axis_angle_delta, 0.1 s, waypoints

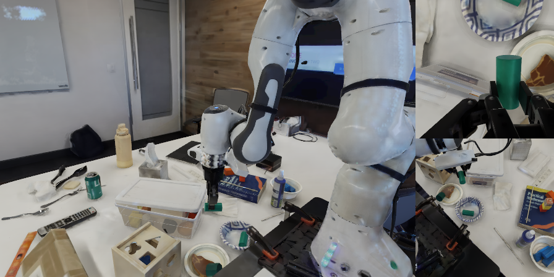R 389 87 177, 6 -6 -100, -79 60 -8, 28. Camera -93 563 667, 69 -64 -35, -67 -74 4

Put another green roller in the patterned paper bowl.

position: -2.5 -7.2 -3.0; rotation: -0.42 -0.01 0.91 8.8; gripper: 0.0
